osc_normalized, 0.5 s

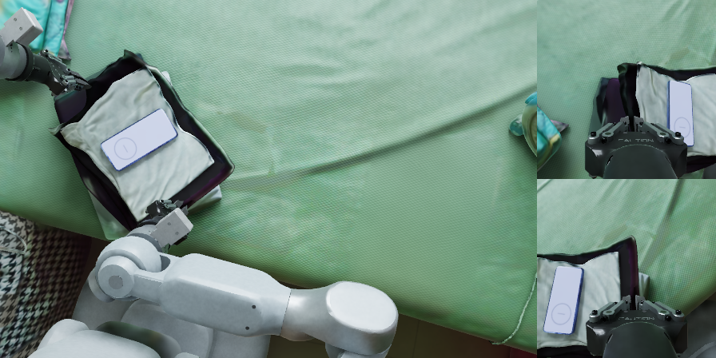R 311 7 162, 33 -3 -94, -60 -78 -18, 10. L 496 270 175, 10 -31 -95, -60 -78 19, 10. Camera 371 -163 1208, 4 1 -100, 28 -96 0

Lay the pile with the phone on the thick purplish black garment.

[-0.076, 0.110, -0.354, -0.003, 0.008, -0.013, 1.00, 0.043, 0.218, -0.341, 0.001, 0.002, -0.014, 1.00]
